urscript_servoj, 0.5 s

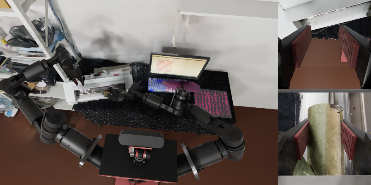R joints -21 110 42 -33 37 36 -44, 465 311 92, 37 60 -71, 80 19 58, 39. L joints 26 18 -41 -100 -95 95 -50, 442 483 261, 0 0 -100, -1 -100 0, 40. Camera -160 6 1352, 46 3 -89, 9 -100 2
servoj([-0.3740, 1.9156, 0.7333, -0.5802, 0.6427, 0.6341, -0.7608]) # right
rq_move(139) # right
servoj([0.4512, 0.3216, -0.7114, -1.7448, -1.6660, 1.6508, -0.8726]) # left
rq_move(137) # left

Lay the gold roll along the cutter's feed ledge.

servoj([-0.3750, 1.9234, 0.7410, -0.5485, 0.6560, 0.6091, -0.7871]) # right
rq_move(161) # right
rq_move(135) # left
